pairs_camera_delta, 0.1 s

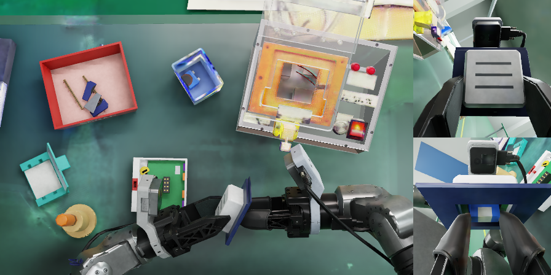R 47 105 717, -100 4 8, 6 -33 94, 26. L 23 102 717, 90 -39 -20, -7 33 -94, 50. Camera 859, 1 -15 -99

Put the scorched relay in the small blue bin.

R: position x=+0 y=+1 z=-1 rotation rx=-0.1 ry=+0.0 rz=-0.1 grip=+12 | L: position x=-1 y=-2 z=-1 rotation rx=+0.3 ry=+0.1 rz=-0.6 grip=-41
